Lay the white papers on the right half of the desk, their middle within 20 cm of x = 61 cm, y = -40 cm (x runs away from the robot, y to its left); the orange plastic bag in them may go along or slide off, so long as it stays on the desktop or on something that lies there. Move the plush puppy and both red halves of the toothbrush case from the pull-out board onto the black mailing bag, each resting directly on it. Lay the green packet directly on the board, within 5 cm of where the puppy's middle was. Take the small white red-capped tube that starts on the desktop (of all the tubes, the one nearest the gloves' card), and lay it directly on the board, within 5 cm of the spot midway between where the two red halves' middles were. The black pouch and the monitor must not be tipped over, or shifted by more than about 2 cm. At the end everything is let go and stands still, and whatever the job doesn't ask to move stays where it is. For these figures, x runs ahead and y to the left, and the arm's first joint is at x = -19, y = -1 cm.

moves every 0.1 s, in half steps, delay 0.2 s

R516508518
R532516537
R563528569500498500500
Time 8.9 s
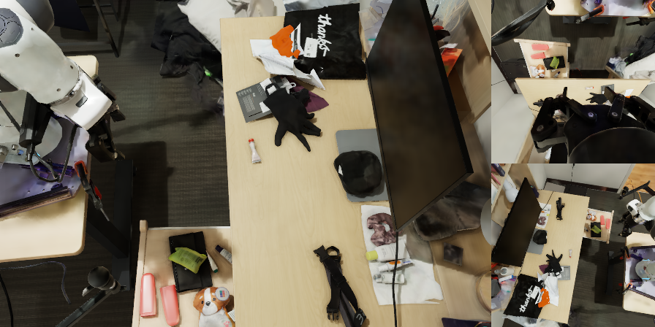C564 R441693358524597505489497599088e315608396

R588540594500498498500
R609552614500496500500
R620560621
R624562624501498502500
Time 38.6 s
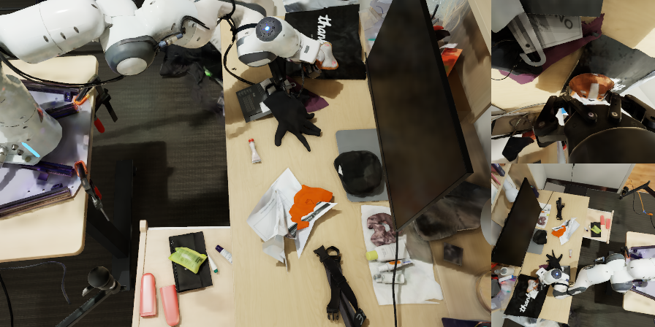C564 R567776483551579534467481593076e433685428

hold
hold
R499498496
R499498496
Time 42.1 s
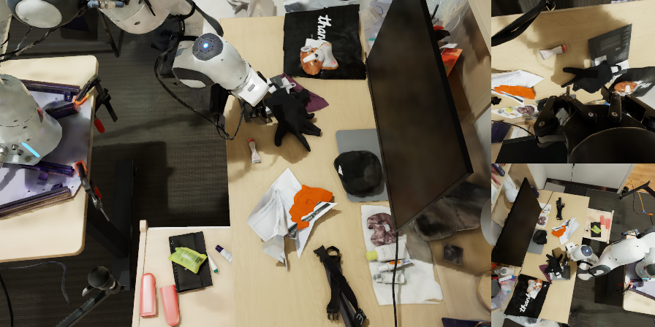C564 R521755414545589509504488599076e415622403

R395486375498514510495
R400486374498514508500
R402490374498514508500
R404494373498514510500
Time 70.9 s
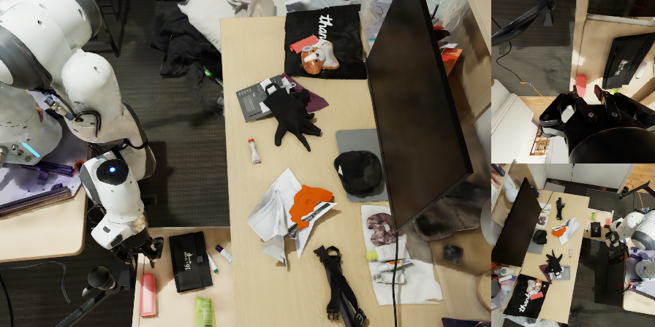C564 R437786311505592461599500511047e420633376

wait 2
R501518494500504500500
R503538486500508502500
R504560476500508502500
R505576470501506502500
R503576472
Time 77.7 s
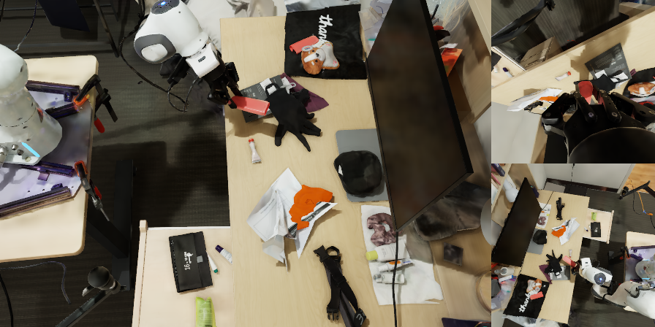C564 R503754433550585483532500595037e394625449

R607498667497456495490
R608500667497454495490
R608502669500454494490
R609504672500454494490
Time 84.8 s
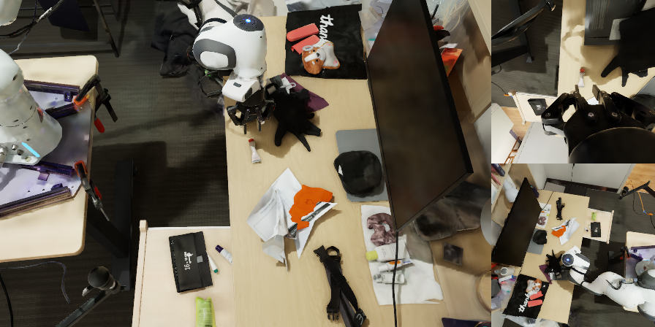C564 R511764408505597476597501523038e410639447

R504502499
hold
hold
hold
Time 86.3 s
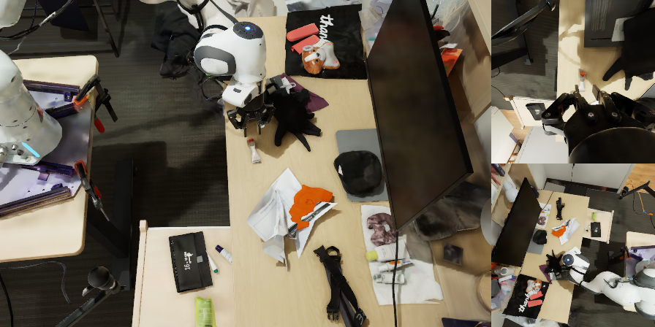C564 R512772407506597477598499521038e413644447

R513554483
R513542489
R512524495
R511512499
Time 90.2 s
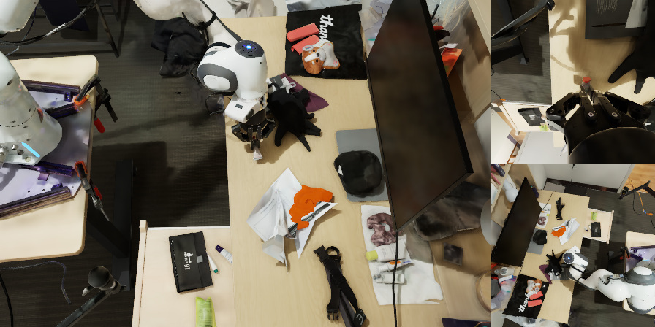C564 R514777402508597476598497522015e417647445

R393492360500484506490
R389510350499484504490
R392518353501482502490
R399518361504482501490e518446389
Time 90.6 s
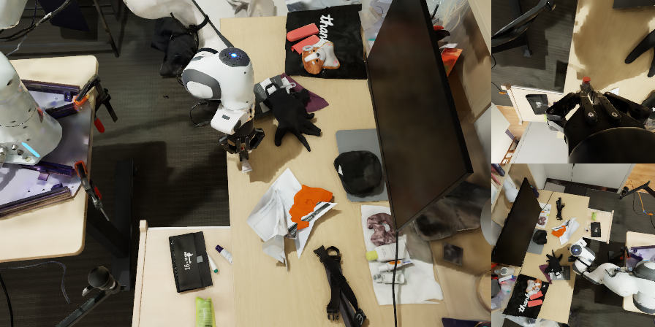C564 R501772382507596474596500527015e416638438

R404516365506482500490e519448375
R408512366507482498490
R410508364507482498490
R413508363507482498490
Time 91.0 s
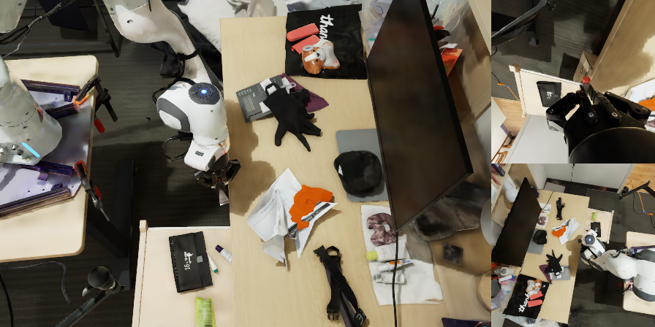C564 R483777356508596475593502536015e419632420

R413508363505482497490
R415510361505482497490
R414510359503484497490
R414512357503484497490
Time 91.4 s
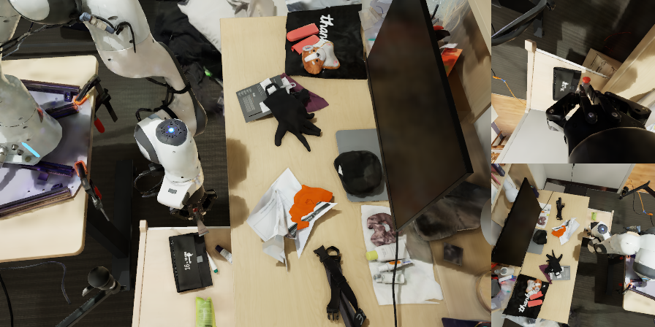C564 R470779337510597477590501543015e419628400

R415514355502484499490
R417516355502482499490
R424526361502482499490
R432536367500482498490
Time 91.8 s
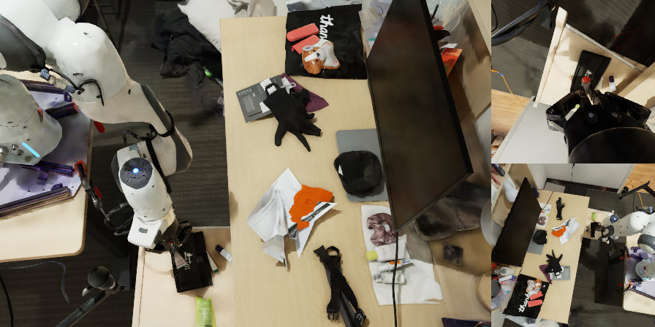C564 R455780315511597478587501548015e414627376

R456560394500486498490
R475584418500490498490
R501606449500492500490
R516616471
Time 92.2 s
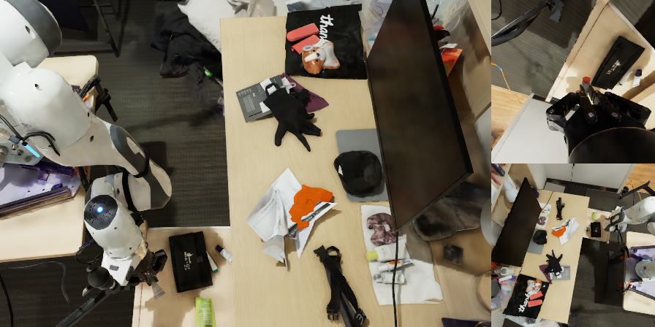C564 R443784298513597480584500554015e406631358

R521608483
R520596485
R515570483
R511548480
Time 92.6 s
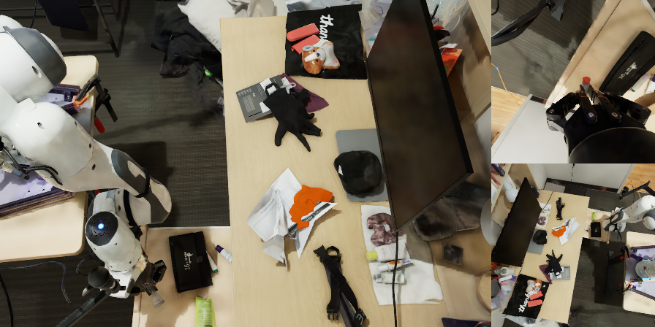C564 R444795297513597481583500555015e407638351

R509532480
R509524482
R508522484
R506524485
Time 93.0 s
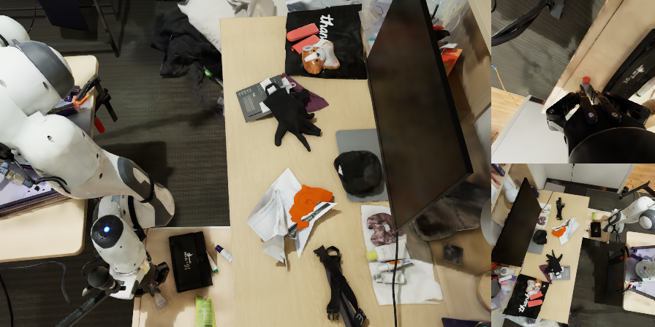C564 R445798296513597480583500555015e408642349

R503522488499498498515
R500518490499500498515
R501512496500500500515
R500504498500500500507
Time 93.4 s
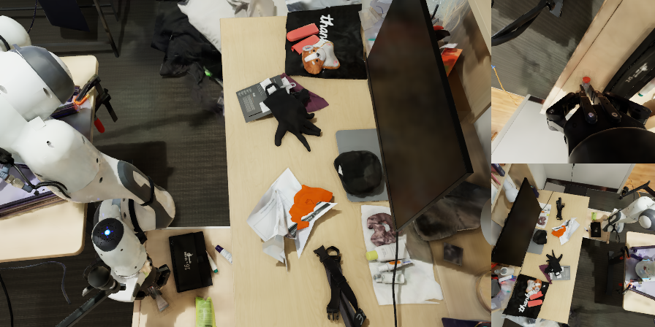C564 R445801295514597480583500556023e408644348

R504498501
R503494503
R501494504
R499496504
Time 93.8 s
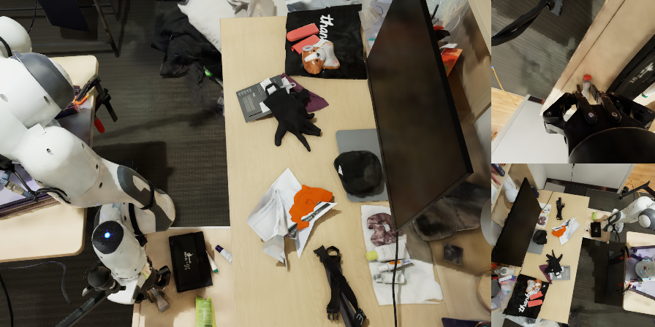C564 R446802294514597480583499556030e407645346

R499496504
R499496504
R497496503
R497496503
R498496501
R496496501
R496496501
R496496501
R496496501
R496496501
R496496501
R498498501
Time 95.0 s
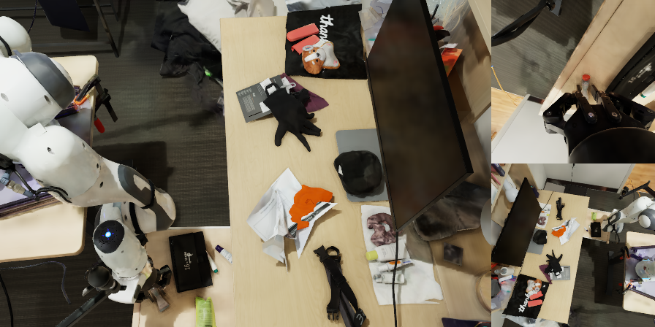C564 R446802295514597480583499556030e407645347

hold
hold
hold
hold
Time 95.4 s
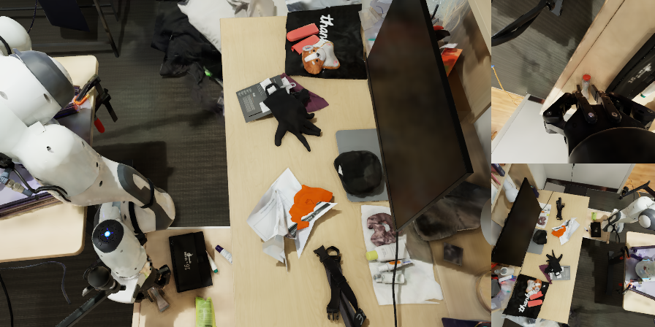C564 R445800295514597479583500556030e407642348

hold
R497478503
R494458509
R489420518
R485390525
R482372532502502500511
R480364538504502499511
R480378540504502499537
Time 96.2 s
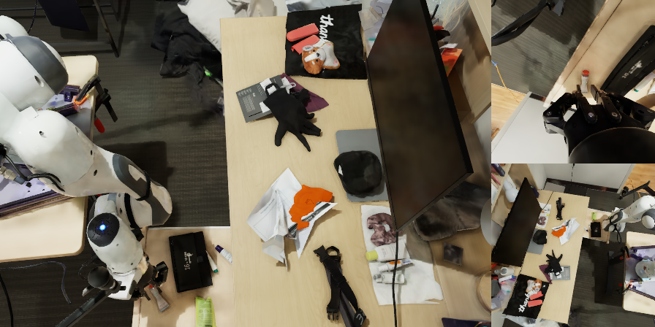C564 R444790295514597478582501557033e405635353

R480398538506502500529
R482436531506502501527
R488468522504502501518
R492490515504502501510
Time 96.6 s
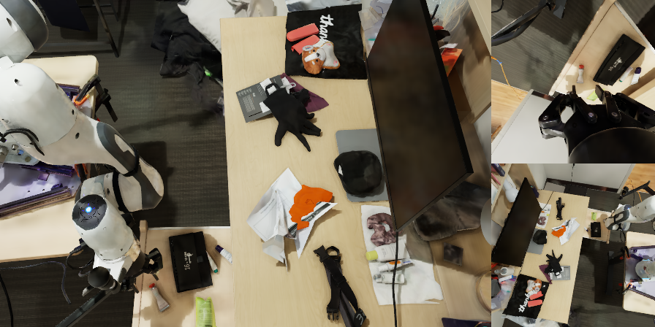C564 R443773299514597478583500557060e401622362

R496502509
R497506503
R500504502
hold
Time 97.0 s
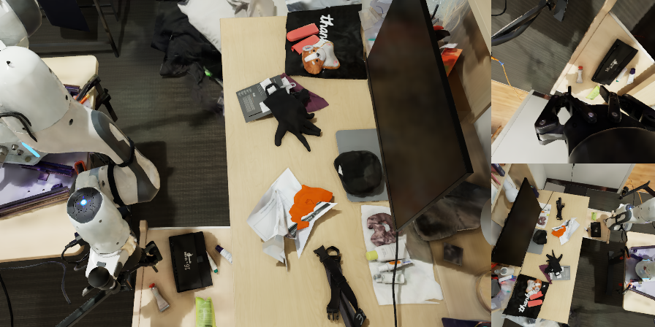C564 R441772301514597479583500556070e400619365

R504502499
R504502499
R505500497
R505500497
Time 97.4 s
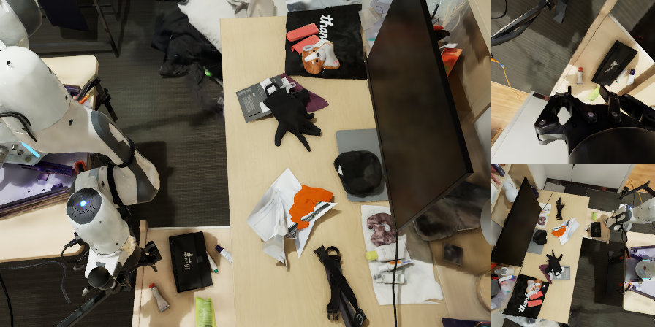C564 R441772301513597480583500556070e400619365

R505500497
R503500497
hold
hold
hold
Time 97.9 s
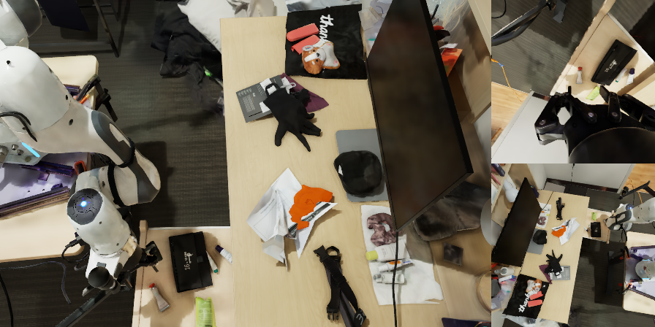C564 R442772301514597480583500556070e400619365

hold
hold
hold
hold
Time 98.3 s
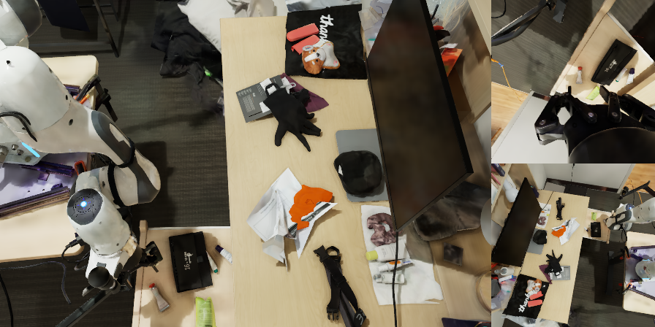C564 R442772301514597480583500556070e400619365

hold
hold
hold
hold
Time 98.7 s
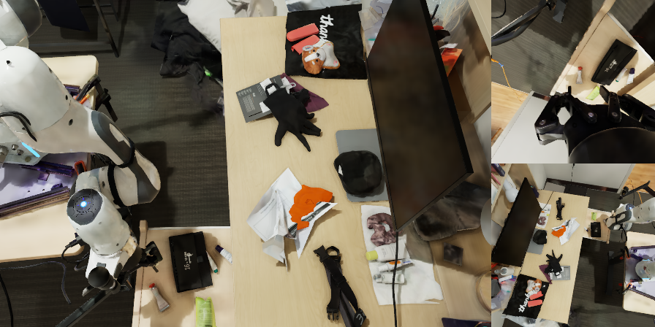C564 R442772301514597480583500556070e400619365

hold
hold
hold
hold
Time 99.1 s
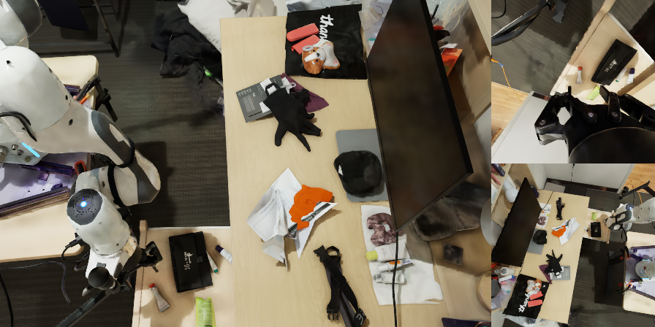C564 R442772301514597480583500556070e400619365

done
